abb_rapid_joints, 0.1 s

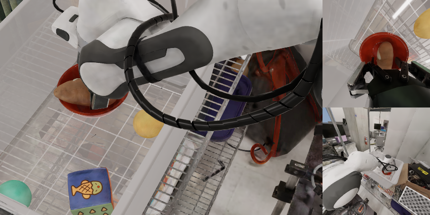R joints -7 66 0 -64 3 143 -54, 814 -100 54, 23 0 -97, -68 71 -17, 76. Camera 367 415 852, 29 -54 -79, -88 -47 0
MoveAbsJ [-7.3,65.5,0.0,-63.9,2.7,143.2,-54.0], vmax, fine, tool0;
g_MoveTo 75.8;

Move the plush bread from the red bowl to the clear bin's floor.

MoveAbsJ [-7.2,67.6,-0.1,-60.7,2.7,142.1,-53.8], vmax, fine, tool0;
g_MoveTo 36.0;
